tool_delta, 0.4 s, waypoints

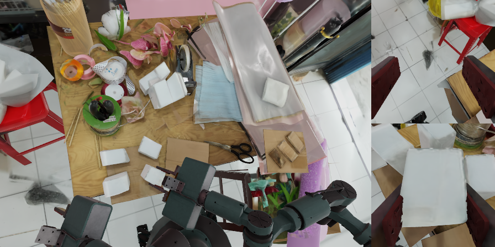R 69 618 25, -67 66 34, 38 -9 92, 37. L -154 566 -79, -61 77 18, 27 -1 96, 51. Camera 721, 22 94 28, 97 -23 0

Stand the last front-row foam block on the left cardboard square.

R485501513500500500490 L500500500500500500499
